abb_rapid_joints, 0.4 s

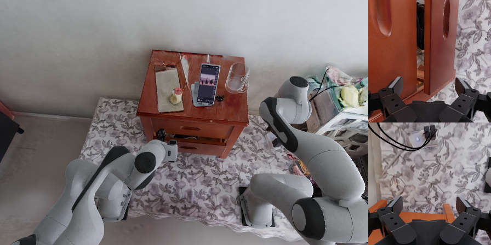R joints -1 -40 0 -153 1 113 44, 334 -403 211, 1 0 -100, -100 0 -1, 85. L joints -22 -78 -51 -167 -32 124 9, 190 123 222, 57 -7 -82, -82 3 -57, 85. Camera -192 24 1133, 48 0 -88, 4 -100 2
T_ROB_R: MoveAbsJ [-0.9,-40.5,0.4,-153.0,0.6,112.9,43.9], vmax, fine, tool0;
T_ROB_R: g_MoveTo 85.0;
T_ROB_L: MoveAbsJ [-22.4,-78.0,-51.0,-166.8,-31.8,124.1,9.4], vmax, fine, tool0;
T_ROB_L: g_MoveTo 84.9;

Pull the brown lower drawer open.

T_ROB_L: MoveAbsJ [-19.0,-68.8,-54.1,-169.8,-35.5,131.6,13.0], vmax, fine, tool0;
